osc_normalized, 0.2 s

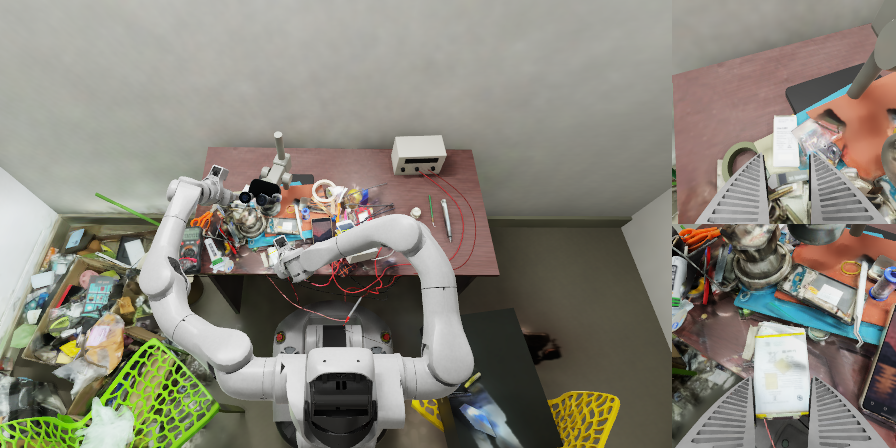R 446 183 70, 38 21 -90, 49 -87 0, 64. L 713 387 115, 51 -19 -84, -36 -93 0, 49. Camera -105 27 1388, 48 -2 -88, 0 -100 2

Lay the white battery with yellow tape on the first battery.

[0.015, -0.150, 0.160, 0.000, 0.000, 0.000, 0.16, 0.000, 0.000, 0.000, 0.000, 0.000, 0.000, 0.19]
